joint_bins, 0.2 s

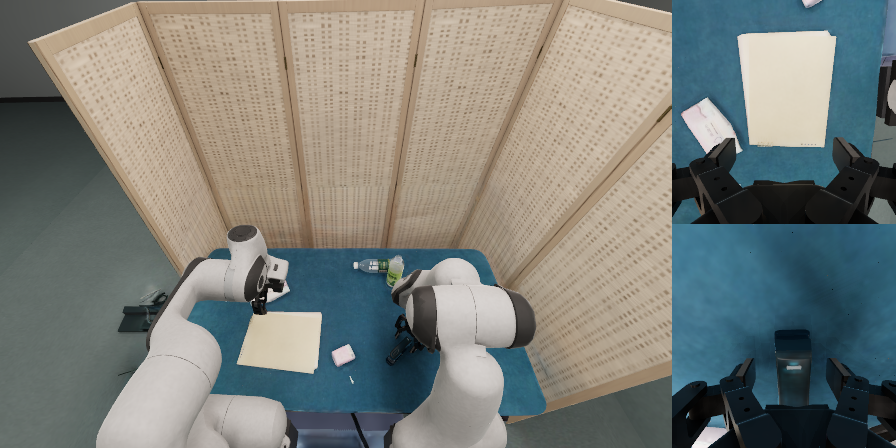R joints 15 13 -19 -151 32 138 -32, 326 -242 29, -31 31 -90, -72 -70 1, 62. L joints 0 -40 -1 -153 0 113 45, 336 245 317, 1 2 -100, -100 2 -1, 85. Camera -101 -14 1144, 68 5 -73, 5 -100 -2

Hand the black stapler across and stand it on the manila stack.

128 128 128 128 128 128 128 174 128 128 128 128 128 128 128 255
